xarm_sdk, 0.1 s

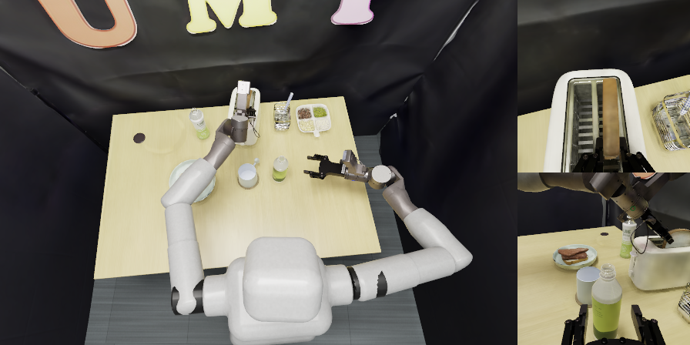R 426 -179 217, 34 92 -20, 94 -34 0, 53. L 724 41 184, 74 -17 -65, -22 -97 0, 17. Camera 29 38 1234, 35 -2 -94, -8 -100 -1
right.set_servo_cartesian([426.0, -178.9, 216.9, 180.0, -78.3, 69.9])
right.set_gripper_position(646)
left.set_servo_cartesian([724.2, 40.9, 183.7, 179.7, -49.8, -12.7])
left.set_gripper_position(210)

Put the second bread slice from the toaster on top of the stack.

right.set_servo_cartesian([426.0, -178.9, 216.7, 179.9, -78.3, 69.9])
right.set_gripper_position(658)
left.set_servo_cartesian([724.0, 40.8, 191.2, 179.7, -49.8, -12.7])
left.set_gripper_position(190)
